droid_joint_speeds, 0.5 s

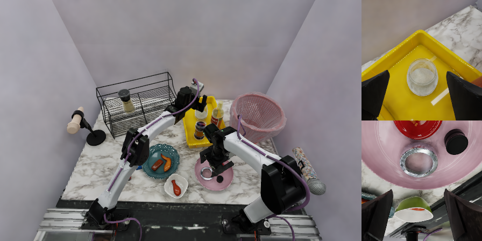R joints 27 91 65 -64 0 85, 220 -152 86, -2 -1 -100, -85 -52 2, 79. L joints -35 149 137 0 1 0, 598 -116 175, 79 -57 -22, -59 -81 0, 87. Camera -104 -24 846, 63 1 -78, 2 -100 0

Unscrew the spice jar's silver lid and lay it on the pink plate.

[0.00, 0.00, 0.00, 0.00, 0.00, 0.00, 0.10, 0.00, 0.00, 0.01, -0.01, 0.00, 0.00, 0.00]
